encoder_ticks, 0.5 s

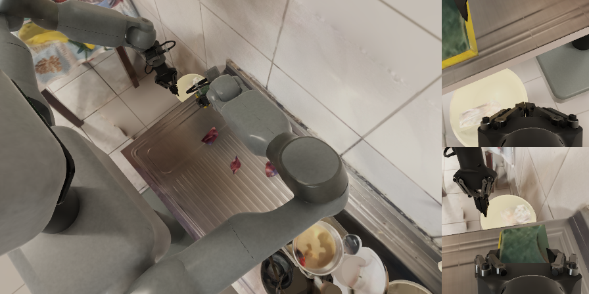R joints 37 81 -92 89 94 -30 0, 470 192 47, 16 48 -86, 98 -18 9, 77. L joints 150 22 -81 -88 -16 -16 42, 406 322 -47, 4 -45 -89, -93 30 -19, 4. Camera 160 -210 949, 21 24 -95, 74 -67 0
2466,2969,1002,3058,3122,1704,2045,77,3749,2295,1124,1044,1870,1864,2529,4

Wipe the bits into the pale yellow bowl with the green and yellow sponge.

2483,2932,980,3136,3155,1734,2116,60,3749,2295,1124,1044,1870,1864,2529,0
